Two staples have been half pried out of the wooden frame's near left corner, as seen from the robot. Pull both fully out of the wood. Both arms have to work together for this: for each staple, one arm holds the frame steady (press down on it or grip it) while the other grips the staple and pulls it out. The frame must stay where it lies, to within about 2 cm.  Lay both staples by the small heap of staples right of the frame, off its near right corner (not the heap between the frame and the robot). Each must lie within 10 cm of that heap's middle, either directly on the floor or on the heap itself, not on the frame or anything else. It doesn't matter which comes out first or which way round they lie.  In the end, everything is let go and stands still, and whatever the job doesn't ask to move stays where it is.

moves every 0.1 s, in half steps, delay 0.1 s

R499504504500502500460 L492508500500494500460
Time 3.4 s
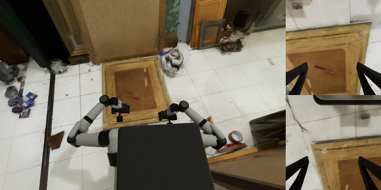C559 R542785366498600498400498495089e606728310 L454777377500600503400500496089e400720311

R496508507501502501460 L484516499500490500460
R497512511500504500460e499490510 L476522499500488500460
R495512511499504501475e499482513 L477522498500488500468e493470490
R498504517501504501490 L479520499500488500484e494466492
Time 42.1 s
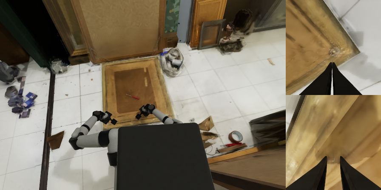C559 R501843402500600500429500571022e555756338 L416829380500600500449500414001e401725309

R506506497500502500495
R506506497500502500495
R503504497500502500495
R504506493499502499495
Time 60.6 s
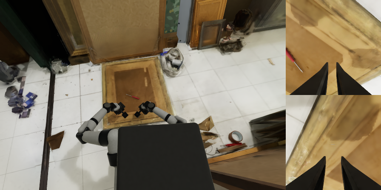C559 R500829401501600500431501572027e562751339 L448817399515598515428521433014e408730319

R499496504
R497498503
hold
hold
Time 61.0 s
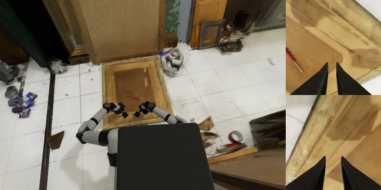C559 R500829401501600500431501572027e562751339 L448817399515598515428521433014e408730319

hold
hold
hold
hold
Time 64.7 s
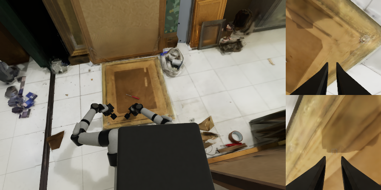C559 R477838401501600500429501570027e537751343 L425816395515598513428520433014e403724314

R494506497 L490498502
R497504497 L493498502
R497504497 L494498503
R497502497 L494498503
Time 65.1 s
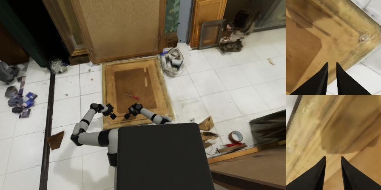C559 R476838401501600500429501570027e536751343 L424816395516598513429520433014e403724314

R497502497 L494498503
L496500502
hold
hold
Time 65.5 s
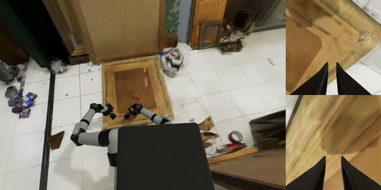C559 R476839401501600500428501570027e536751343 L424816395515598514428521433014e403724314

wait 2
R500508500
R499516499500498500500
R500518500
R500514500
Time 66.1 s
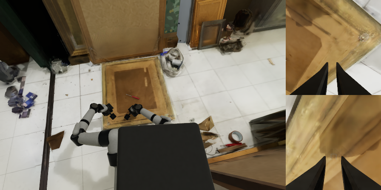C559 R476841400501600500428501569027e535751343 L423816395515598514428521433014e403724314

R499510501
R499508501
R500510500
R500512500
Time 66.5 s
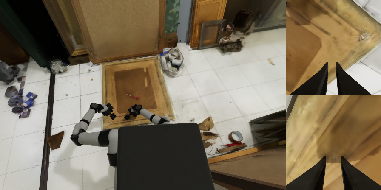C559 R476843400501600500427501569027e533751343 L423816395515598514428521433014e403724314

R500508500500500500495
R501508499500500500495
R503506494500500500495
R506506494499500499495
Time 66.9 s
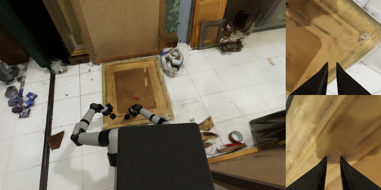C559 R475843401501600501427500569023e532751343 L423816395515598514428521433014e403724314

R503506494499500499495
R500504497500500500495
R501504496500500500495
R503502497500500500495
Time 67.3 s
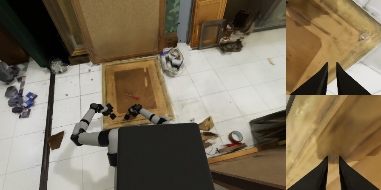C559 R475843401501600500427501568018e532751343 L423816395515598514428521433014e403724314

R501502499500500500495
R500502497500500500495
R500502497501500501495
R503502497500500500495
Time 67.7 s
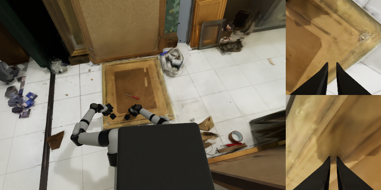C559 R475843400501600500427500568011e532751343 L423816395515598514428521433014e403724314

R504502498500502500495
R503502500500502500495
R503504500500502500508
R503502500
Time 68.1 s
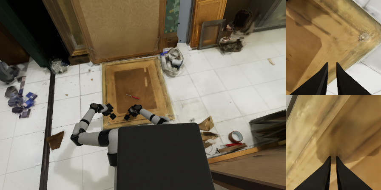C559 R475843400500600500427500568010e533751343 L423816395515598514428521433014e403724314

R503492500
R503484500
R504474501
R506468503
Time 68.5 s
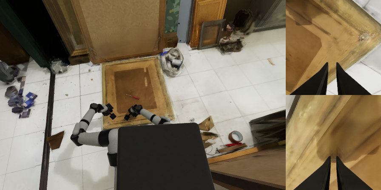C559 R475842399500600500427500569010e535752342 L423816395515598514428521433014e403724314

R509466505
R511466508
R509472508
R510474507
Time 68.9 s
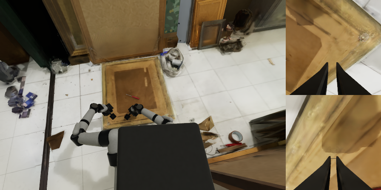C559 R476837399499600500427500569010e540752342 L423816395515598514428521433014e403724314

R516472504
R520468505
R520468505
R516476507
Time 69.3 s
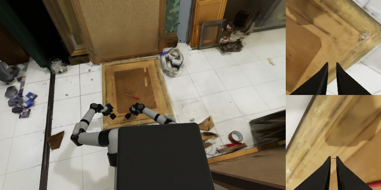C559 R479832399499600500427500569010e544751342 L423816395515598514428521433014e403724314

R517478505
R520476502
R524474504
R526474505
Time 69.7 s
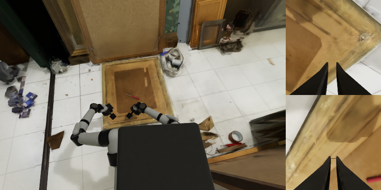C559 R482829398499600500427500569010e549751342 L423816395515598514428521433014e403724314

R518480504
R509486505e507482510
R500490503e499484510
R497490509
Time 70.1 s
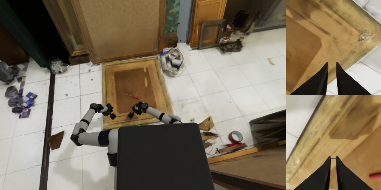C559 R485827398500600499427501569010e553749342 L423816395515598514428521433014e403724314

R502494510
R502494507
R500494508
R500496506
hold
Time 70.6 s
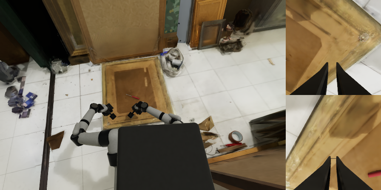C559 R485826399500600500427500569010e553748343 L423816395515598514428521433014e403724314

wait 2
R511504503501498499500e504496501
R550520509506496494500e526486502
R608542515511492488500e552472500
R672558518514490483500e579456495
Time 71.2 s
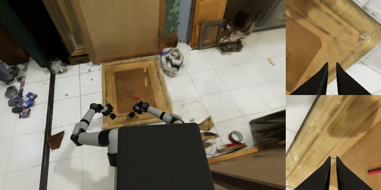C559 R489828400501600504426498567010e556746343 L423816395515598514428521433014e403724314

R724556518514492480500e596440489
R759538513514494480500e604424481
R782514501511496483500e605412471
R791490482508502486500e600404460
